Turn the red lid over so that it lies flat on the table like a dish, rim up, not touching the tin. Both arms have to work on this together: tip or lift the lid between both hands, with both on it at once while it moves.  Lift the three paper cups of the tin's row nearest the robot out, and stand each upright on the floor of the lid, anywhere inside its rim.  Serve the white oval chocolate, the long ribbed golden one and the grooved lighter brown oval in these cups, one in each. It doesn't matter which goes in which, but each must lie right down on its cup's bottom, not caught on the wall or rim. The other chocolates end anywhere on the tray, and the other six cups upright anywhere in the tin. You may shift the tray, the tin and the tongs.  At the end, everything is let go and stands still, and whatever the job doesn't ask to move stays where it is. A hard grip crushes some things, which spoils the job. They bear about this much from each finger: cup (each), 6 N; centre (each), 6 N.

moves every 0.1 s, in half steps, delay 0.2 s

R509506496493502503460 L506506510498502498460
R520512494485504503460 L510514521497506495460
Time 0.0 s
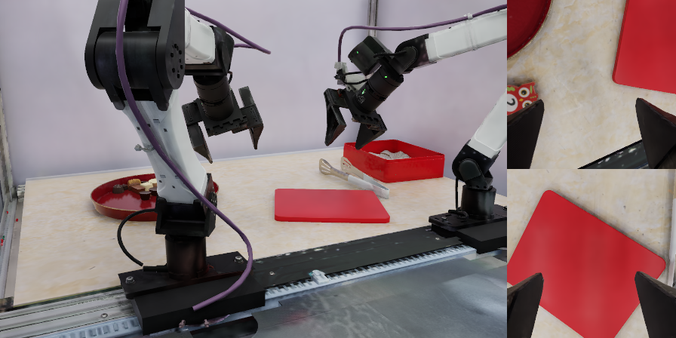C515 R550558524455573552586520547089 L490554485511570571595472513090

R549532484465510509460 L524534548490512488460
R572544473448514515460 L538542578490520479460
R593558457430518521460 L555554613490528471461
R601564442416516526469 L567546640494534464476
R595570431410514529490 L575532650503538458500
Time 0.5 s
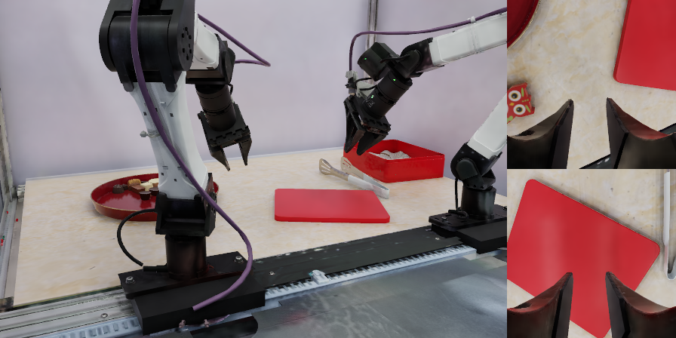C515 R558563524457579544589529536021 L492564489516578561595470513022

R587572423407510533500 L575520652508538457500
R551574425426498529500 L566524619512530464500
R521574433447490527500 L559530587514524472500
R491556449474484523500 L544522553516516481500
R481538475494486519500 L535510538517512487500
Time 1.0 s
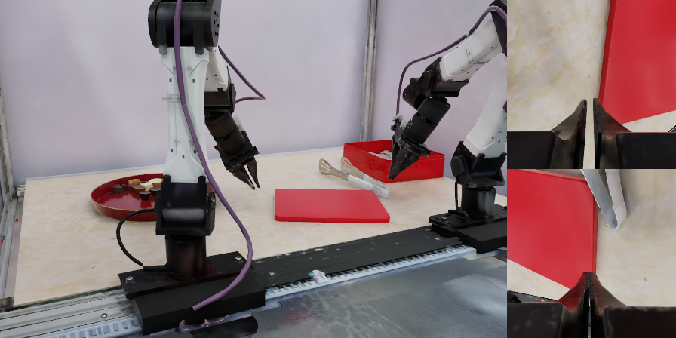C515 R579577519453587514588548495000 L502579508538580546589455505007

R479516502505490513500 L524494532518508492500
R481504510510492510500 L520488523514506493500
R486496507508494508500 L517490516510506494500
R487494501505494507500 L512492509508506493500
R488494497503494507500 L513494507505506495500
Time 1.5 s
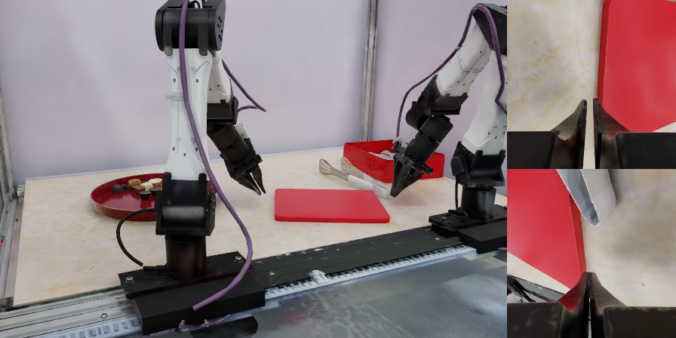C515 R579586513447585500585553491000 L505584513544576547587450500007

R488494497503494507500 L513494507505506495500
R490496498503494507500 L511496505505504495500
R494498499501496504500 L507498504503504497500
L503498503
hold
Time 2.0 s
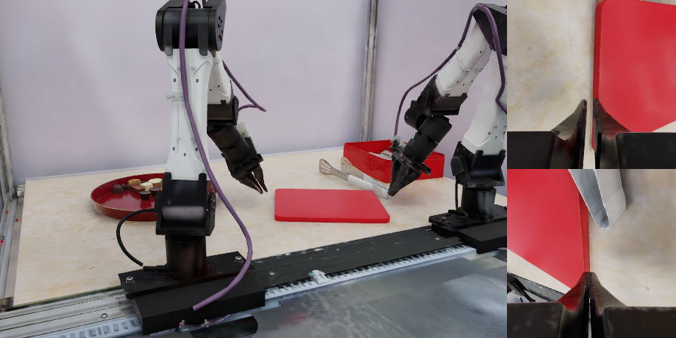C515 R578585513445583501583555494000 L507583514546574548586448497007

hold
hold
hold
R496512499 L504510501
R490522498 L508520502
R488534497 L512532501
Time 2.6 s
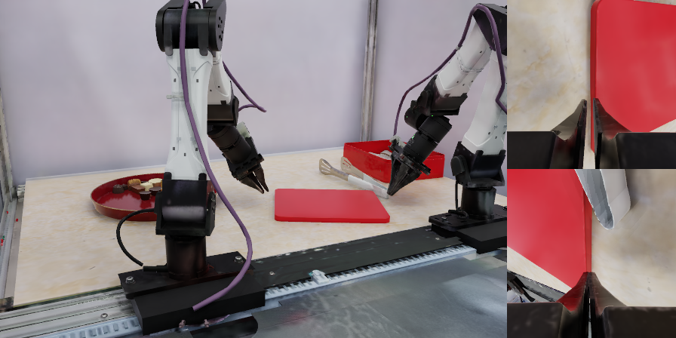C515 R577585513444583501583556495000 L507583514548574548585448496007

R488538499 L513540499
R490534506500508500500 L507538497
R493530513502508498500 L502534502
R497524516504508499500 L499526506
R499522514504506499500 L499522506
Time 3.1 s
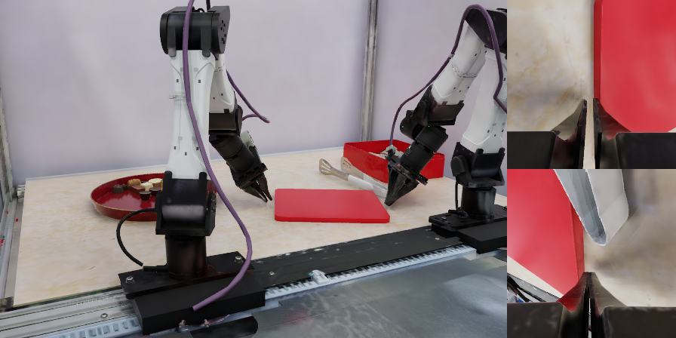C515 R576591511444583498583556496000 L509589514549574547585448494007

R499516512502506498500 L498516502
R504516509501506496500 L495518495
R509516506502506492500 L493518492495496503500
R511514505502504490500 L494518490493496503500
R513516505500504490500 L494518490493496503500
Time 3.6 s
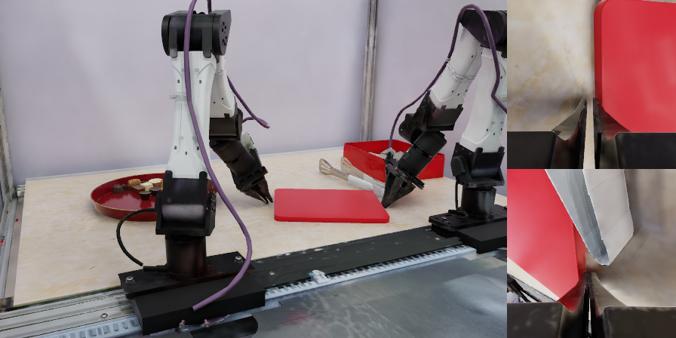C515 R574593512441580499580559496000 L510590516549572549584447492006

R513514505500504490500 L494518490493496503500
R513514505500504490500 L494518490493496503500
R513514505501504488500 L494516490493496503500
R515516505501504488500 L494516489493496505500
R510506510501500488500 L491514477491490504500
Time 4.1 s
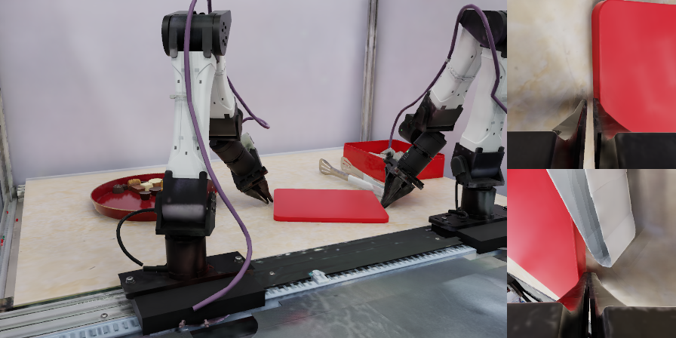C515 R573593512440580499580560496000 L510590516550571549584447492006

R509498516501494488500 L488510469489486506500
R500496516502494490500 L503506466489490502500
R492494519503494495500 L516502467487496501500
R486488517504498499500 L527498469489502495500
R481484520505498505500 L540494468490508492500
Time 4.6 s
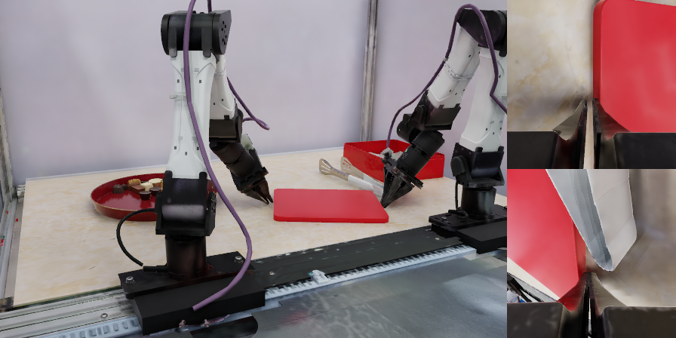C515 R573593512442581498581558497000 L510590515548571552584446495006

R477482521507500508500 L549490466488512487500
R472478523506500511500 L555486463489514485500
R474478523506500511500 L557466465491516484500
R476480523506500511500 L556444467493516484500
R476480523506500511500 L559422466491516486500
R476480523506500511500 L561402466491516486500
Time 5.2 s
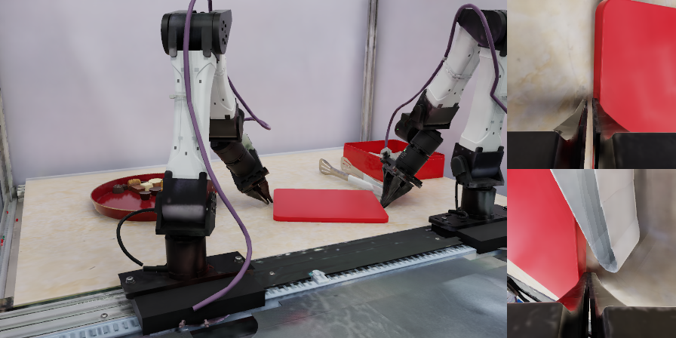C515 R573593512442582497582557498000 L510590515547572552585447497005

R476480523506500511500 L564376479496514483500
R476480523506500511500 L566352496500512480500
R479482522506500510500 L573338504503512470500
R479482522506500510500 L576336500501510459500
R483484521507500508500 L581348493499510449518
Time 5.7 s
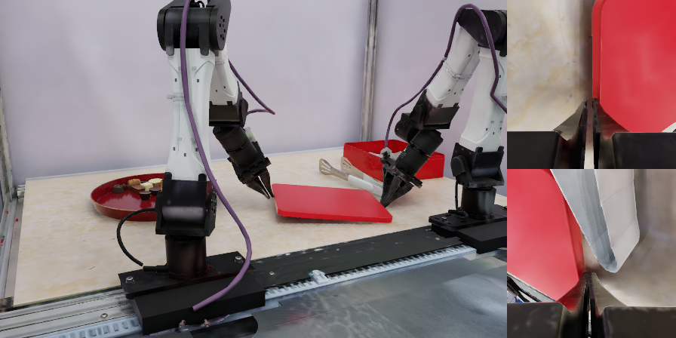C515 R573593512442582497582557498000 L510583510544578545586450502005

R485486521505500505500 L584358482495512439518
R487488520505500505500 L597362478493514429514
R488488518 L615362478493518419500
R490490518504500501500 L632360478495520413500
R492492517 L646358477498524409500
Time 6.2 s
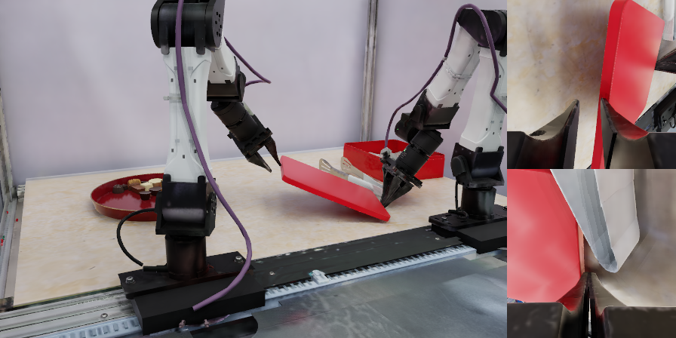C515 R573593512442582497582557498000 L513569514550572548580440506021

R494492517 L661366466498530407500
R495494515504500499500 L666384453497534411500
R497494516 L662412444493534419500
R497496516 L648442441487532428500
R498496516505502497500 L630470451483526437500
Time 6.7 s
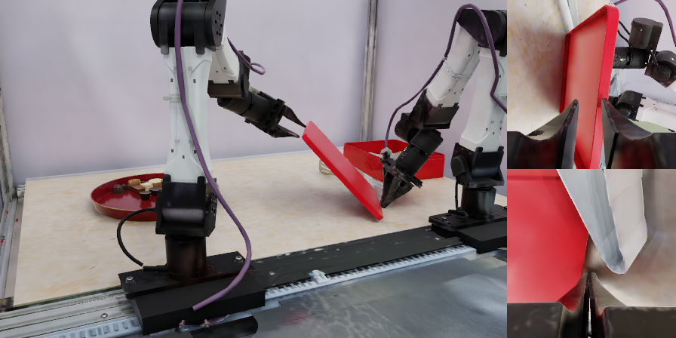C515 R573593512443582497582557498000 L527548520573541554547412503023

R499496514 L611490461481520447500
R499498514 L591504469481516457500
R501498515 L579512475482512463500
R501498515 L551520481482508478500
R501498515 L528526484484504490500
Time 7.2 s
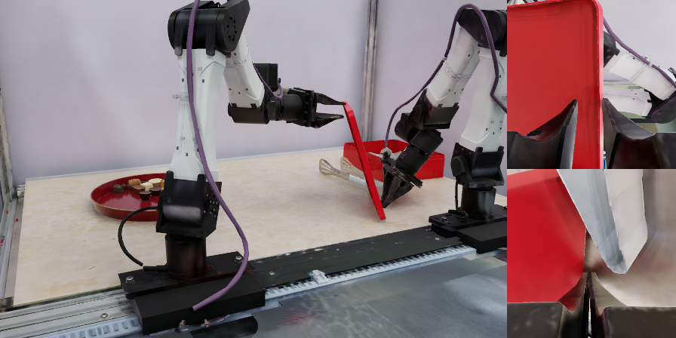C515 R573593512443582497582557498000 L551535514590503544505400496024

R501498515 L511530488485502501500
R501498515 L507532489487502505500
R501498515 L508532490489504506500
R501498515 L508532490489504506500
R501498515 L508532492488504508500
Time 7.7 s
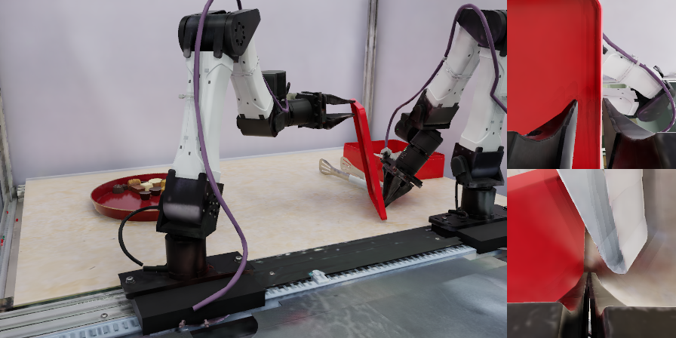C515 R573593512443582497582557498000 L555534513590495543495400499024

R499498514 L508532492490504508500
R499496514 L508530492490504508500
R499496512 L508494492495504503500
R499496512 L508460493502502500500
R499496512 L508462493
R499496512 L507464495
R498498508 L505466497504502499476
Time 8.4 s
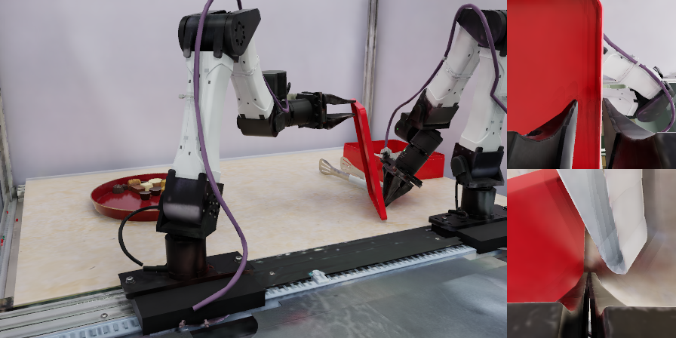C515 R573593513443582497582557498000 L556534513590495543495400500024

L502470498506502499476
R508488500 L502474498506502499484
R518478500 L502486500
R537456498498498500500 L502478502502502511500
R553438491 L501470504502502521500
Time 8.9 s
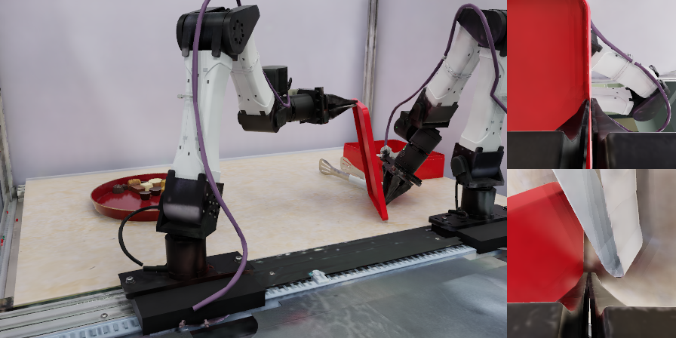C515 R574592514445583500583555498000 L556531513590494542494400499002

R571420502497494495517 L498444510502502539499
R582410508496490489517 L493420513504500554499
R580422544503484478516 L486434517507500569498
R571442575507478469500 L479456514509500578498
R562464598510476463500 L477494511512500585498
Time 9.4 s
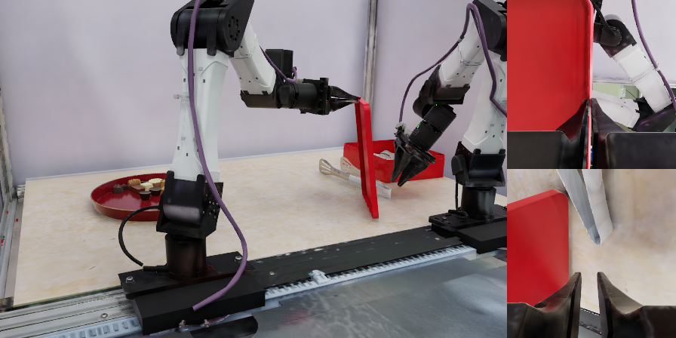C515 R585579525448585510586552500016 L558529515591512540512401503002

R564478608511478459500 L476528507513500589498
R566478619515480458500 L477566509511502590498
R568476626518480457500 L477594513510502592499
R569476630520482455500 L471608518512500593498
R570478628518482455500 L464622523512496595498
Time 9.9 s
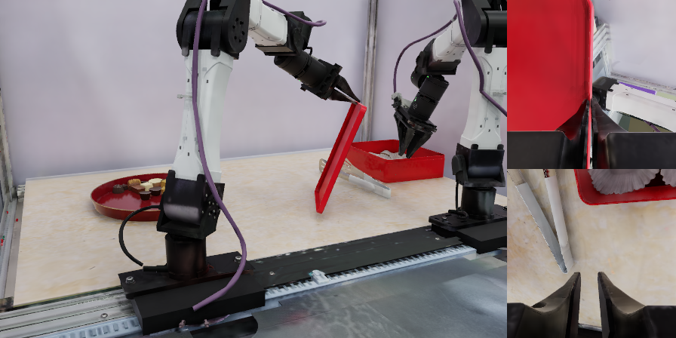C515 R595570548465592518593532515017 L559531517578549538553415501002

R561496606515484460500 L462628524510494592498
R554512588512486466500 L463620529513496587499
R537534545503490476500 L468604532517496573499
R524544522501492486500 L473590537521496564499
R512532509499494494500 L478566542522494550499
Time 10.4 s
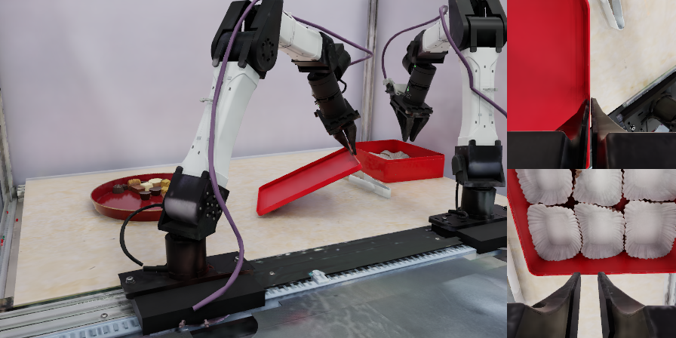C515 R606566576488594532596503527017 L558565516537587534592462496002

R506522501 L485546548522494538499
R504522493 L492518547523494526499
R503524488494498501500 L497498549523494515499
R503524486492498500500 L504480548523494509499
R501522486491498502500 L508472549521494505499
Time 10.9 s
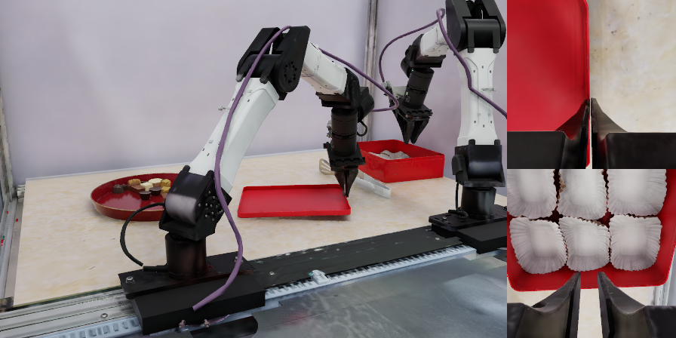C515 R608568580492593535596497529017 L555588515507594533600494494002

R501518488493500503500 L508472547522496503499
R500510490 L505480544520496502499
R500504492 L503486540518496500499
L503492540516496500499
R500496500 L503492540516496500499
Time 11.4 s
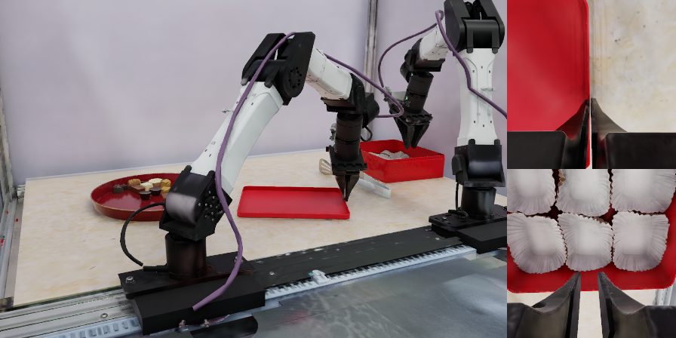C515 R608571578492594532595498530017 L555590516503593535600499494002

R500494500 L503492542516496500499
R498494500 L503492542516496500499
R498494502 L503492540516496500499
R498496500 L503492540516496500521
R498496500 L503492542516496500521
